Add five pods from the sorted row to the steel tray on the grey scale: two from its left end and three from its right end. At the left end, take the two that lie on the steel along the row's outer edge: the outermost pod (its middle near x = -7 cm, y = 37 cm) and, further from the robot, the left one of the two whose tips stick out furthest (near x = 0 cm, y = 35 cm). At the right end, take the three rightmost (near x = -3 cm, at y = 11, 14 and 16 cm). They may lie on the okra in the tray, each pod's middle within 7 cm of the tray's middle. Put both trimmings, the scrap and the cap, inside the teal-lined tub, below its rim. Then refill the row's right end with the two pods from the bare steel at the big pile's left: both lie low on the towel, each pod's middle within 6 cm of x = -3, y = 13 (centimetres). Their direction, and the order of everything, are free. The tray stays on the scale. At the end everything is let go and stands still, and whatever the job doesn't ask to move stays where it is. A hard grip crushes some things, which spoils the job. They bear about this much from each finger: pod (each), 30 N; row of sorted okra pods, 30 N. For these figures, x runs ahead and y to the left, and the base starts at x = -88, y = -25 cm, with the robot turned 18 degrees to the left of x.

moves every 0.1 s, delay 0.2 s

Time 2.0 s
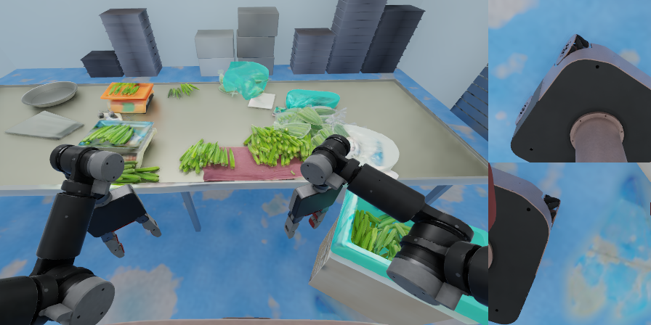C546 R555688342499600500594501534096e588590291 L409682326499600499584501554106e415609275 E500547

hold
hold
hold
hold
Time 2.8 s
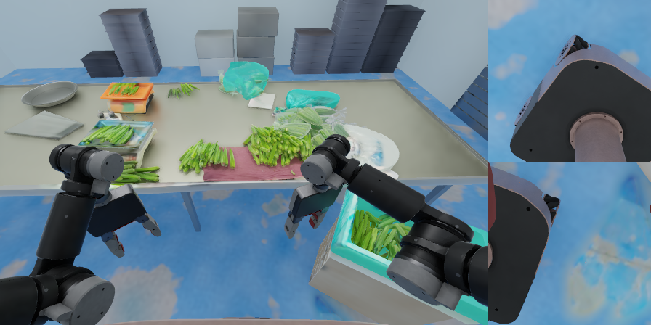C546 R555688342499600500594501534092e588590291 L409682326499600499584501554106e415608275 E500547

hold
B505499501
B510499501
R500500500500500500505 B515498501
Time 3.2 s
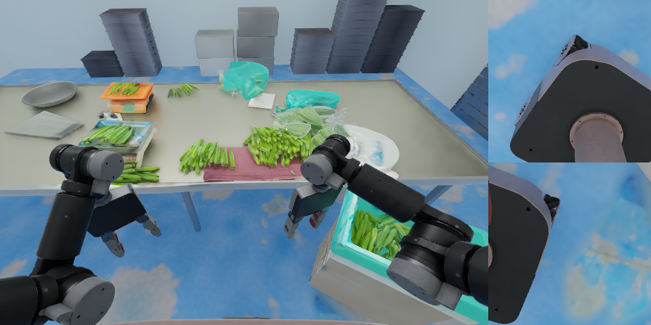C546 R555688342499600500594501534089e588590292 L409682326499600499584501554106e415608276 E500547

B518497501
B519496501
R500500500500500500506 B519496501
B519496501
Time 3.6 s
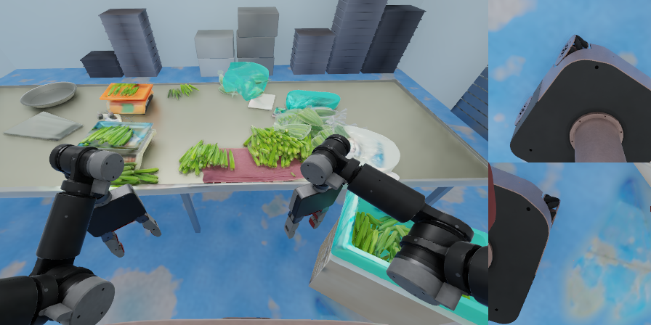C547 R556691344499600500594501534095e588593294 L410685329499600499585501553106e416611278 E500547

B518496502
B518496502
B518496502
B518496502
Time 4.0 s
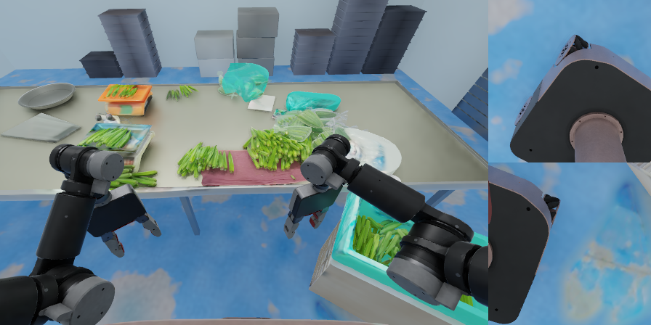C546 R551687348499600500594501533089e584589298 L405681334499600499585501553106e411607283 E500547

B519497501
B519497501
R500500500500500500507 B519497501
B519496502
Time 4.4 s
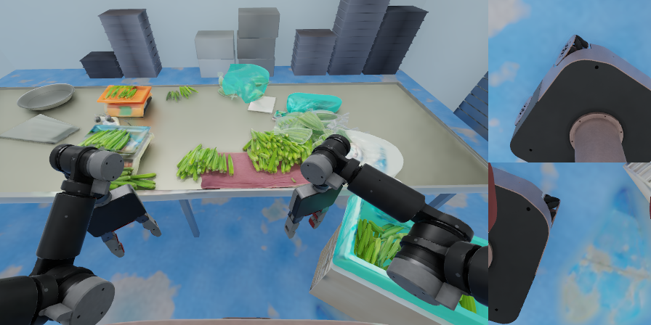C546 R550688342499600500594501533093e582590292 L404682328499600499585501553106e410609276 E500547

B518496502
B518496502
B518496502
B518496501
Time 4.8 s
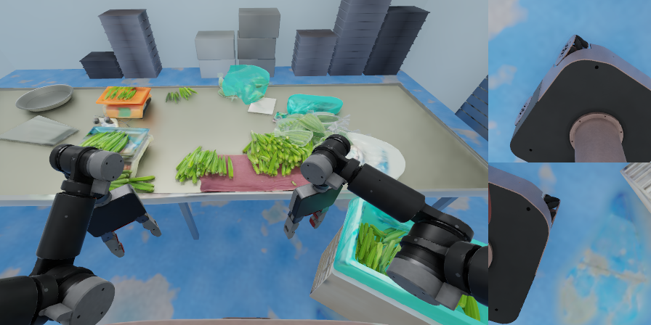C547 R553690343499600500594501533089e586592293 L407684330499600499585501553106e413611278 E500547

B519496501
B519496502
R500500500500500500506 B519496502
B518496502
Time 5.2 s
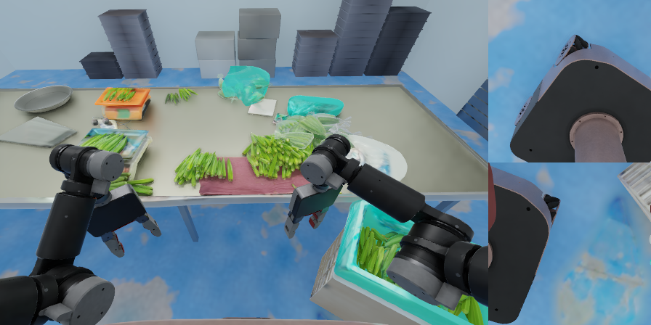C547 R553687342499600500594501533095e585589291 L407681327499600499585501553106e413608276 E500547

B518496502
B518496501
B518496501
R500500500500500500505 B519496502
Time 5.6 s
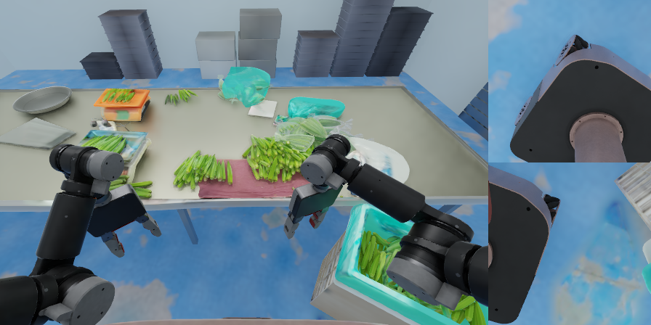C547 R551689336499600500595501532089e583591285 L405683323499600499586501552106e410610272 E500547

B519497502
B519497502
R500500500500500500506 B519497501
B518496501
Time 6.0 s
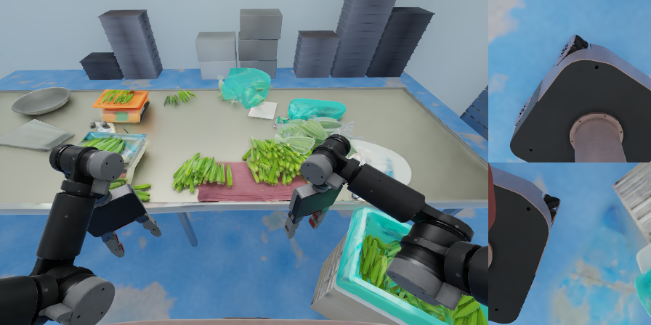C547 R552693342499600500594501534095e585595291 L406687326499600499584501554106e412613275 E500547

B518496501
B518496502
B518496502
R500500500500500500505 B519496502
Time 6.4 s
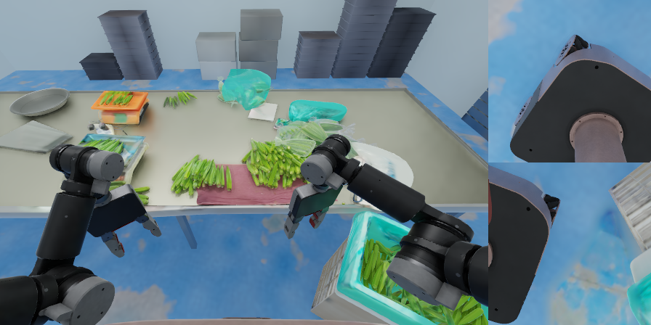C546 R549689343499600499594501534089e582592293 L403684328499600499585501553106e409610277 E500547

B519496502
B519496502
R501500500500500500505 B518496501
B518496501
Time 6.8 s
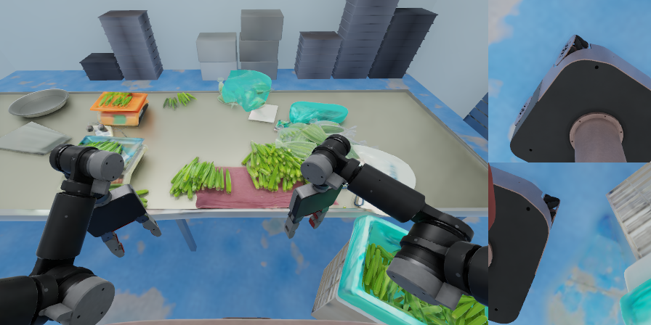C546 R552687342499600499594501533095e585589291 L406681327499600499585501553106e412608276 E500547

B518496501
B518496502
B519496502
R500500499500500500505 B519497502
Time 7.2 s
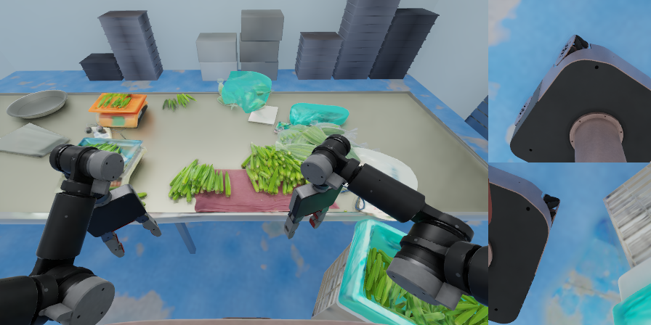C546 R553687344499600499595501532089e585589293 L407681331499600499585501552106e412608280 E500547

B519497502
B519497502
R500500500500501500505 B518496501
B518496501
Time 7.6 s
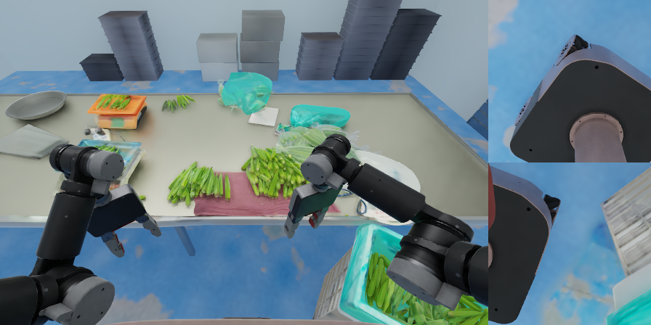C547 R553690341499600500594501533095e585592290 L407684328499600499585501552106e412611276 E500547

B518496502
B518496502
B519496501
R500500500500500500506 B519496502
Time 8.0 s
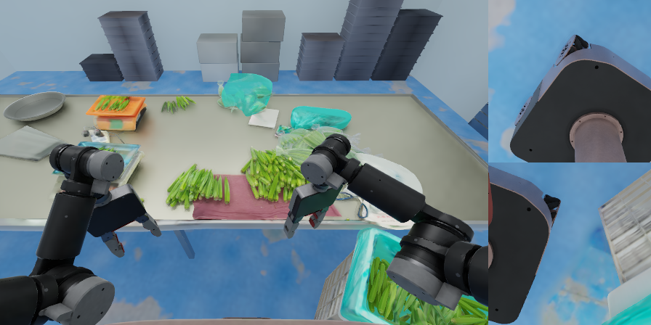C548 R554690340499600500594501535088e588593290 L409684324499600499584501554106e415611272 E500547

B519496502
B519496502
R500501500500500500505 B518496502
B518496501
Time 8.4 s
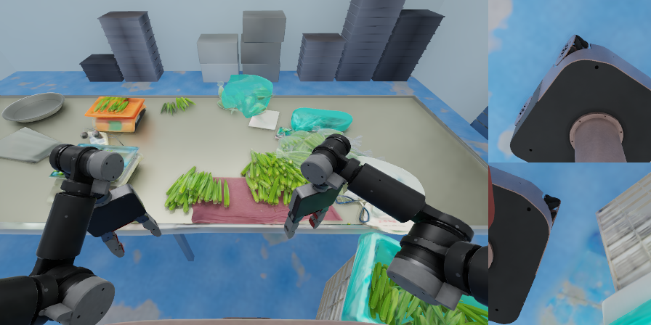C546 R553687344499600500594501534095e587590294 L408682328499600499584501554106e414608277 E500547

B518496501
B518496501
B519496502
B519496502
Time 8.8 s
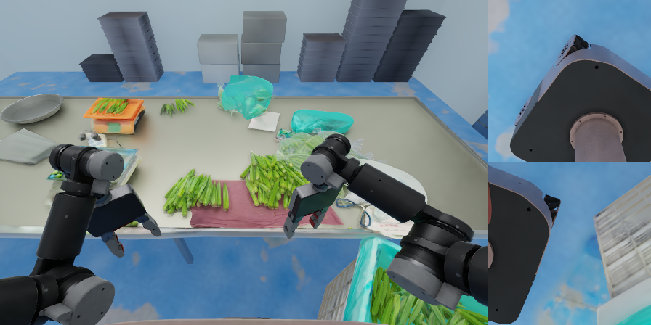C546 R555685347499600500594501533089e588588296 L410680332499600499585501553106e415606281 E500547

B519497502
B518497502
R500500500500500500506 B518497501
B518496501
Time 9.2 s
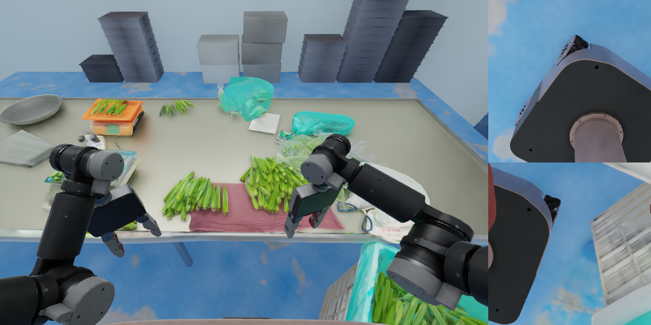C547 R553688343499600500594501534095e586591292 L408683327499600499585501553106e414609276 E500547

B518496502
B519496502
B519496502
B519496501
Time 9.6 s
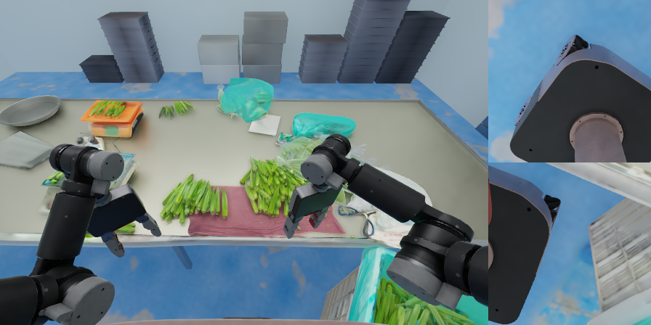C547 R551686343499600500595501532089e584589292 L406681330499600499585501552106e411607279 E500547

B518496501
B518496501
R500500500500500500506 B518496502
B518496502
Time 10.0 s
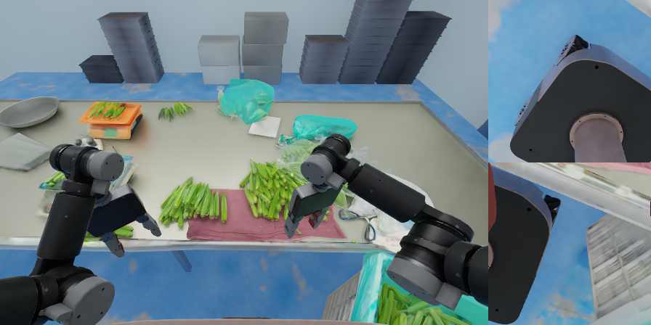C547 R552687342499600500594501533095e585589291 L406681328499600499585501553106e412608277 E500547

B519496502
B519496502
B519496502
R500500500500500500505 B519496501
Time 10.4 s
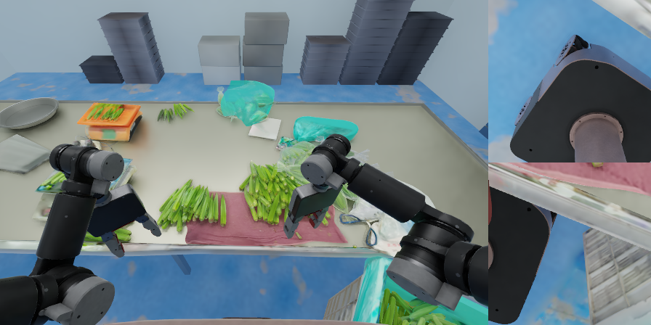C547 R549693338499600500595501533088e581595287 L403687325499600499585501552106e408614274 E500547

B518496501
B518497502
R500500500500500500505 B518497502
B518497502
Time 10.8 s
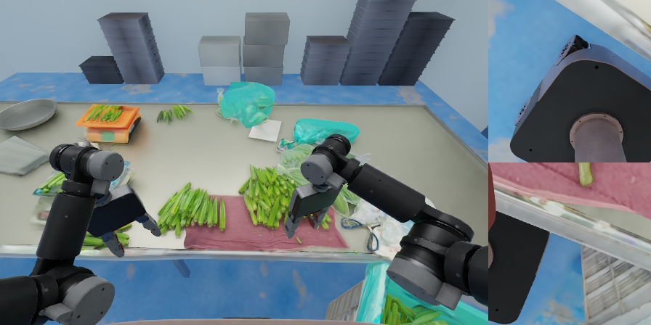C546 R552685343499600500594501533095e585588293 L406680329499600499585501553106e412606278 E500547

B519496502
B519496501
B514497501
B509498501
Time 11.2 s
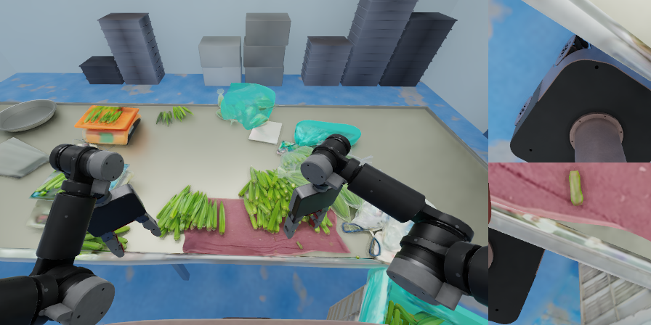C547 R553689341499600500595501532089e585591290 L407683328499600499585501552106e412609277 E500547

hold
hold
R500500499500500500506
hold
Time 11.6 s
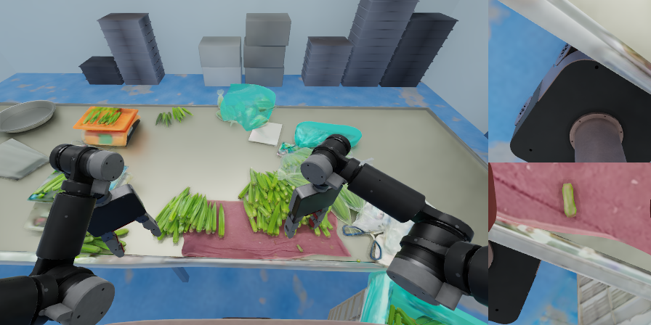C547 R553686342499600500594501533095e586589291 L407681327499600499585501553106e413607276 E500547

hold
hold
hold
R500500500500500500505
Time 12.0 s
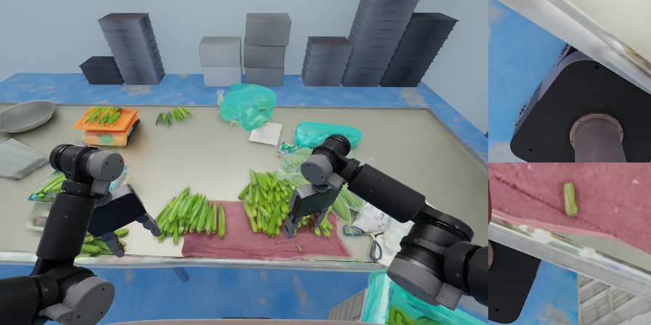C547 R553686342499600500594501534088e586589291 L407681327499600499585501553106e413607276 E500547

hold
hold
R500500500500500500506
hold
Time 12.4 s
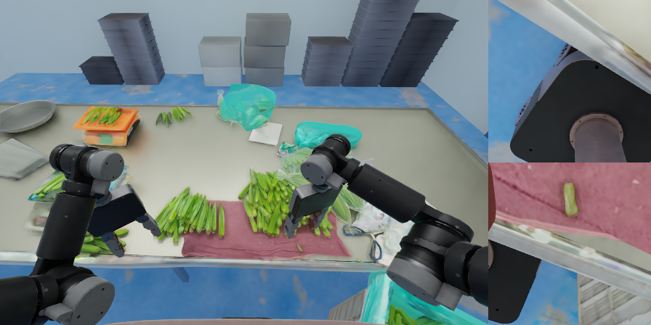C547 R553686342499600500594501534093e586589291 L407681327499600499585501553106e413607276 E500547

hold
hold
hold
hold
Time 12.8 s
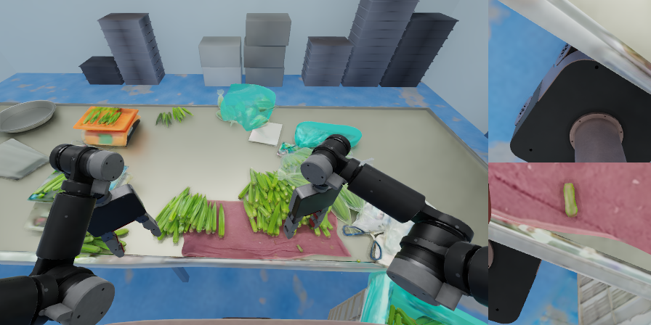C547 R553686342499600499594501534089e586589291 L407681327499600499585501553106e413607276 E500547

hold
hold
R500500500500500500505
hold
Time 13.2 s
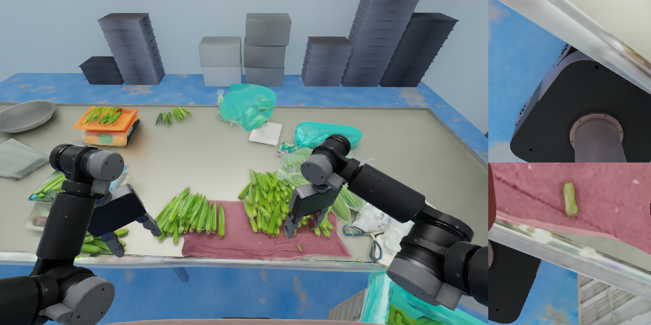C547 R553686342499600499594501533095e586589291 L407681327499600499585501553106e413607276 E500547

hold
hold
hold
hold
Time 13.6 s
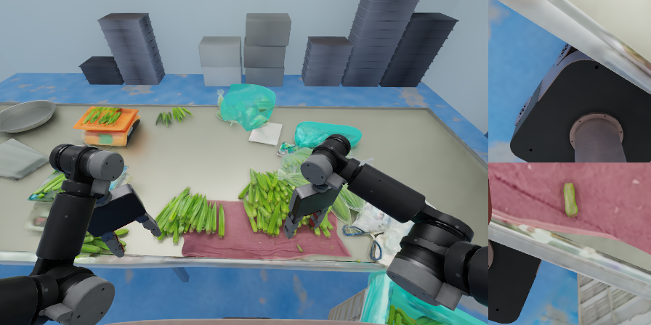C547 R553686342499600499594501533092e586589291 L407681327499600499585501553106e413607276 E500547

hold
hold
R500500500500500500507
hold
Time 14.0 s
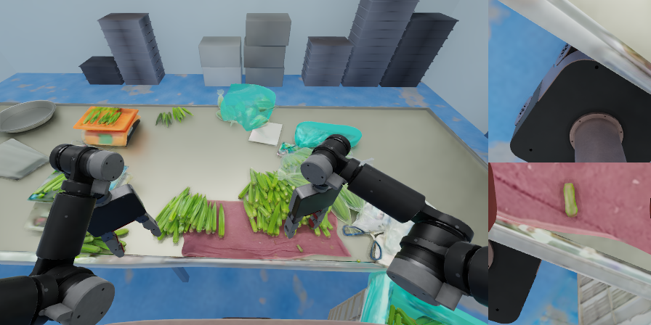C547 R553686342499600499594501533095e586589291 L407681327499600499585501553106e413607276 E500547

hold
hold
hold
hold
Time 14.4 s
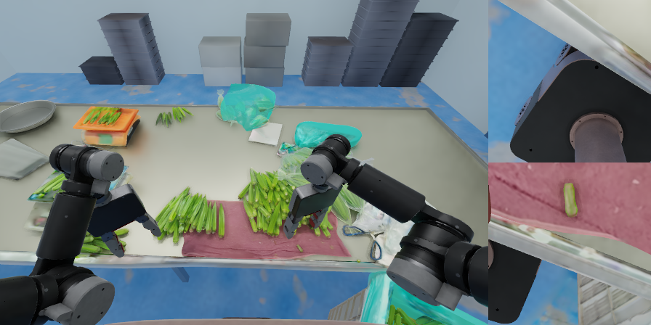C547 R553686342499600499594501533089e586589291 L407681327499600499585501553106e413607276 E500547

hold
hold
R501500500500500500506
hold
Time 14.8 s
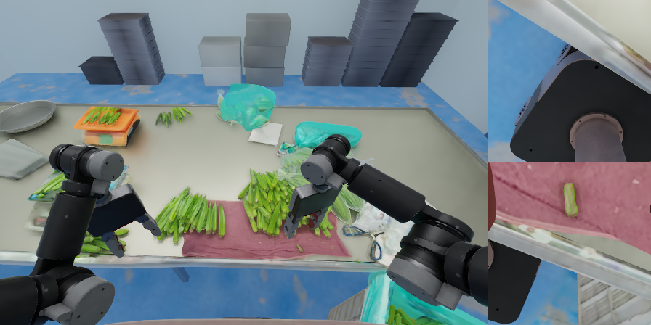C547 R553686342499600499594501533095e586589291 L407681327499600499585501553106e413607276 E500547

hold
hold
hold
hold
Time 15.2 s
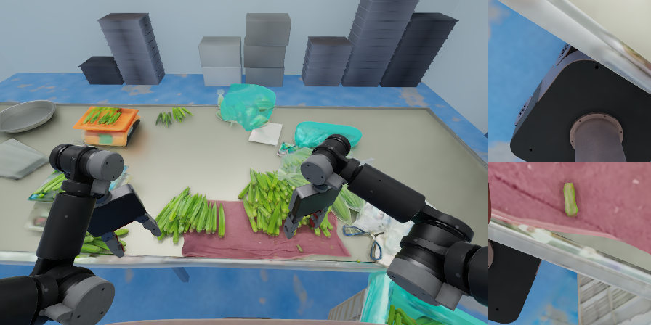C547 R553686342499600499594501533089e586589291 L407681327499600499585501553106e413607276 E500547

hold
hold
R499500500500500500505
R500500500
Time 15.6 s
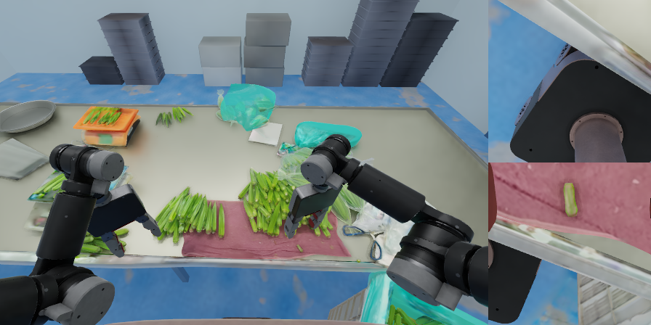C547 R553686342499600499594501534095e586589291 L407681327499600499585501553106e413607276 E500547

hold
R500500500500500500505
hold
hold
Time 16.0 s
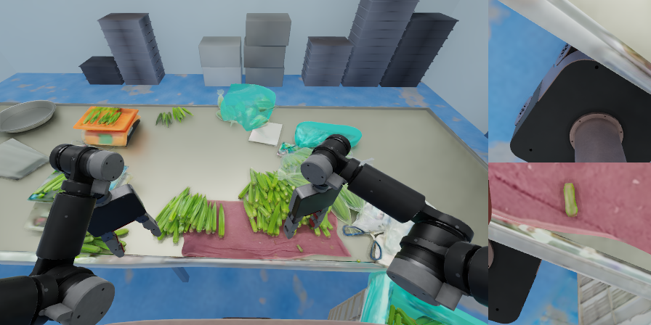C547 R553686342499600499594501534089e586589291 L407681327499600499585501553106e413607276 E500547

hold
hold
R500500500500500500505
R501507496500500500487
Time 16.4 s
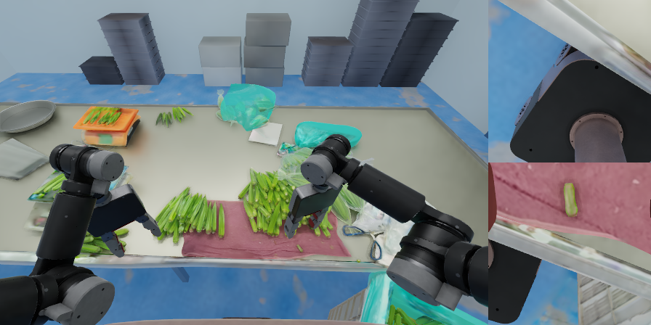C547 R553686342499600499594501534095e586590291 L407681327499600499585501553106e413607276 E500547

R503514491500500500487
R506526483500500500478
R508534479500500499467
R505532483500500500490e515519489
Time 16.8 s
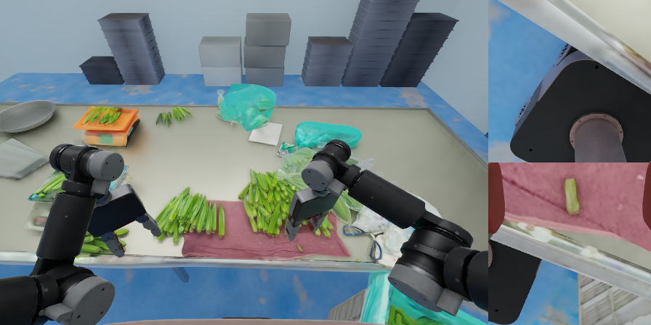C547 R555694337499600500594501534045e589595288 L407681327499600499585501553106e413607276 E500547

R504529487500500500489e513513492
R505522493
R501516497
R500507499500500500507
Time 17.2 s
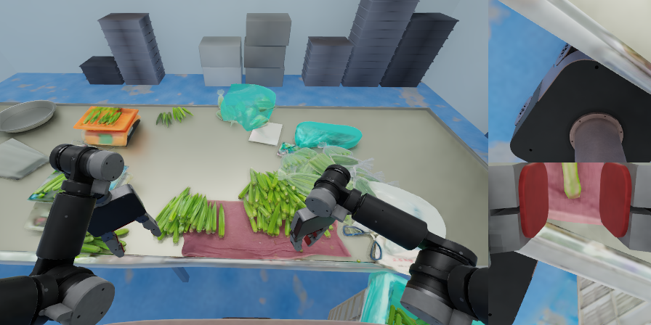C547 R556704333499600500594501533027e592601284 L407681327499600499585501553106e413607276 E500547

hold
hold
R500500500500500500509
hold
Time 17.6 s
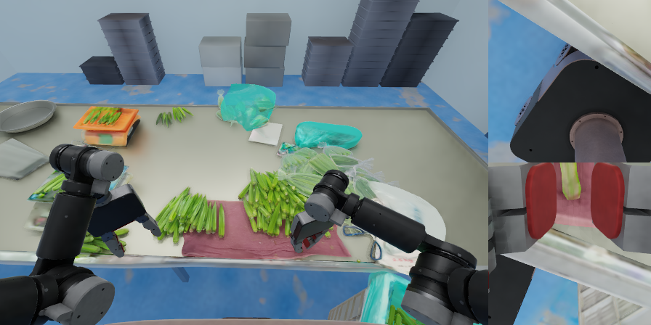C547 R556706333499600500594501533036e592602284 L407681327499600499585501553106e413607276 E500547

hold
R500500500500500500507
hold
hold
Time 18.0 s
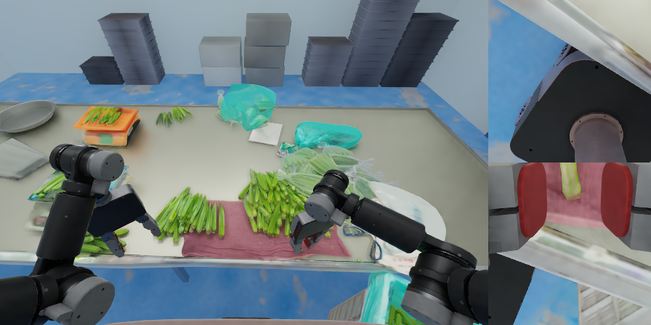C547 R556706333499600500594501533034e592602284 L407681327499600499585501553106e413607276 E500547

R500500500500500500507
R500500500500500500506
hold
R500500500500500500505
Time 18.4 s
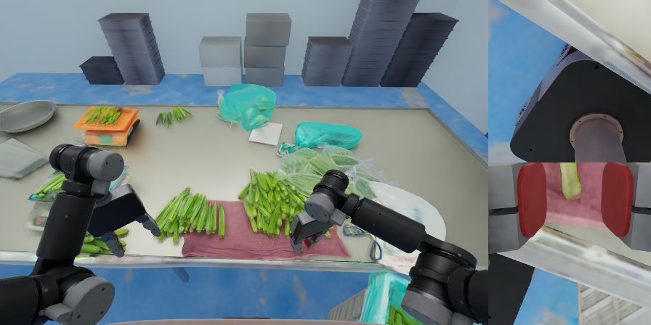C547 R556706333499600500594501533027e592602284 L407681327499600499585501553106e413607276 E500547

R500500500500500500507
hold
hold
R500500500500500500507
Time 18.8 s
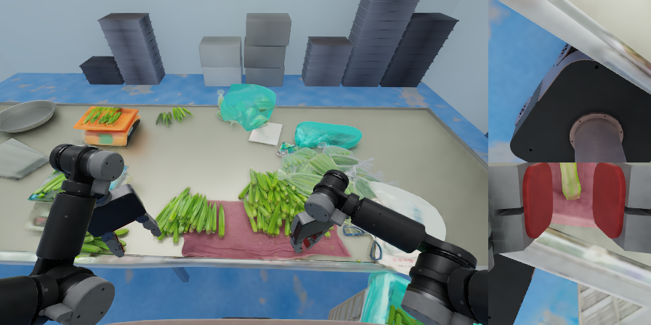C547 R556706333499600500594501533028e592602284 L407681327499600499585501553106e413607276 E500547

hold
hold
R500500500500500500509
hold
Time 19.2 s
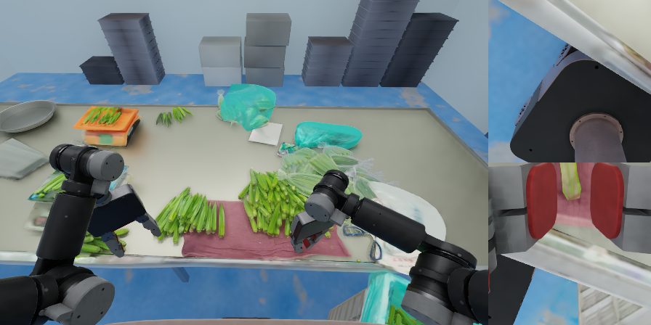C547 R556706333499600500594501533035e592602284 L407681327499600499585501553106e413607276 E500547

hold
R501500500500500500509
R500501500
R500502500
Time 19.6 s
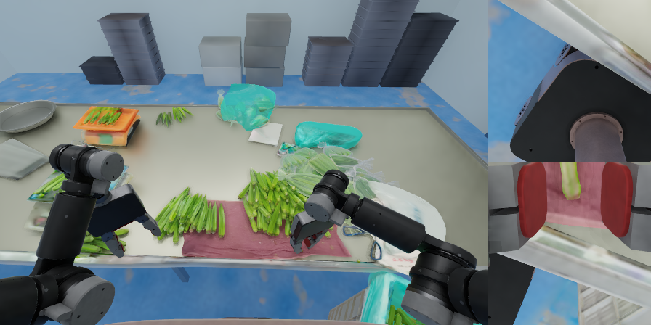C547 R556706333499600500594501533035e592602284 L407681327499600499585501553106e413607276 E500547

R500503500500500500506
R500503500
R500502500
R500502500500500500506
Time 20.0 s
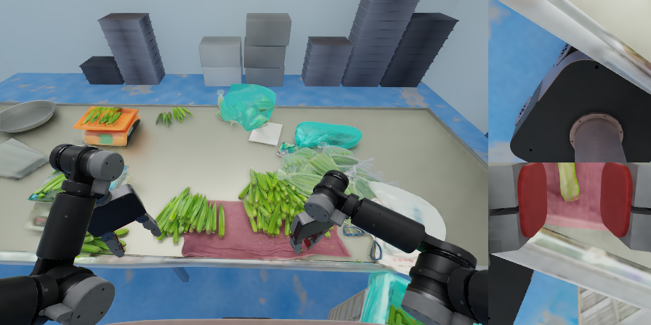C547 R557707333500600500594500533025e592602284 L407681327499600499585501553106e413607276 E500547

R500503500500500500505
R500503500
R500502499500500500505
R500502500500500500507
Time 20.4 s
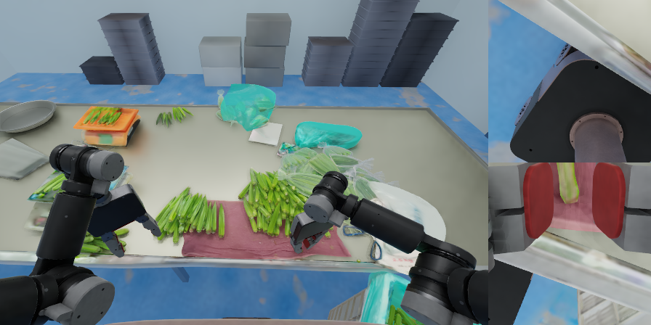C547 R557708333500600500594500533032e592602284 L407681327499600499585501553106e413607276 E500547

R500503500
R500503500
R500501500500500500508
R500501500
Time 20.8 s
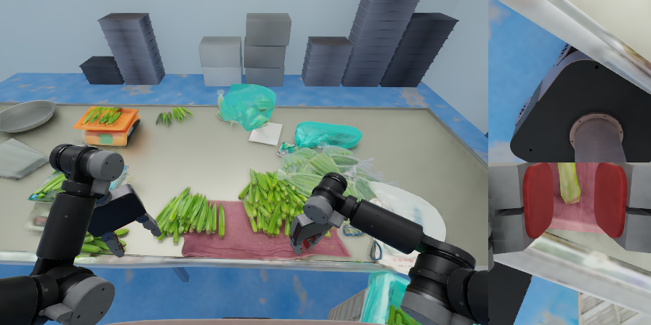C547 R556709333500600500594500533035e592602284 L407681327499600499585501553106e413607276 E500547

R500502500
R500503500500500500509
R500502500
R500502500
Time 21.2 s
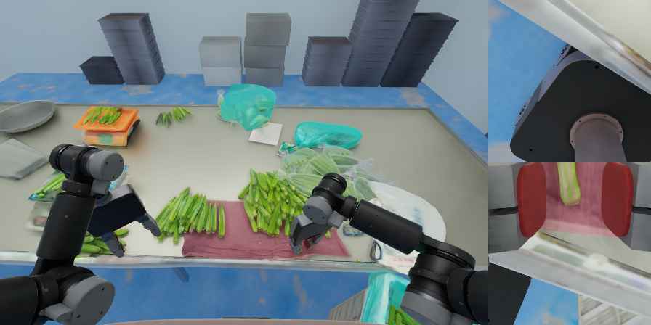C547 R556710333500600500594500533031e592602284 L407681327499600499585501553106e413607276 E500547

R501502500500500500509
R500502500
R500502500
R501502500500500500509
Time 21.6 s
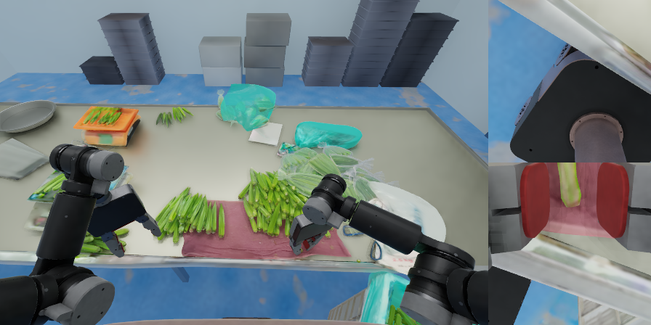C547 R556710333500600500594500533025e592602284 L407681327499600499585501553106e413607276 E500547

R500502500
R500503500
R500502500500500500509
R500502500
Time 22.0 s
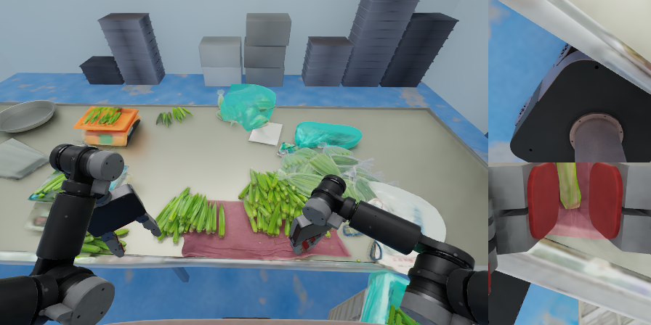C547 R557711333499600500594500533035e591602283 L407681327499600499585501553106e413607276 E500547

R500502500
R501502500500500500507
R500502500
R500502500
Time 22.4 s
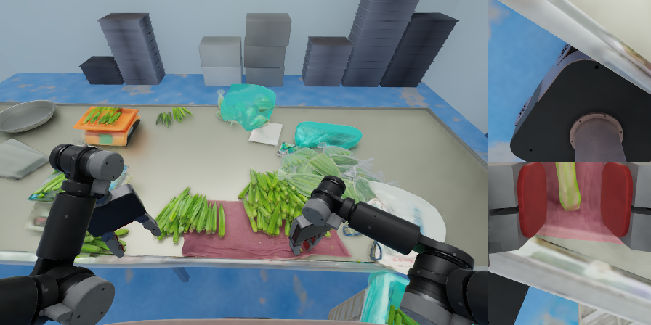C547 R556712333499600500594500533035e591602283 L407681327499600499585501553106e413607276 E500547

R500502500500500500506
R500503500
hold
R501502500
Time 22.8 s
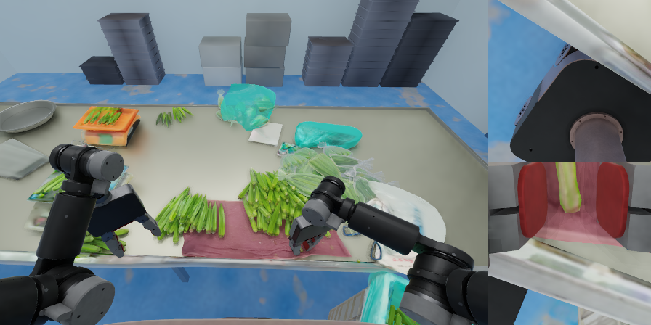C547 R557712333500600500594500533032e591602283 L408681327499600499585501553106e413607276 E500547

R500502500
R499503500
R500500500 B500500500
hold
R503502498
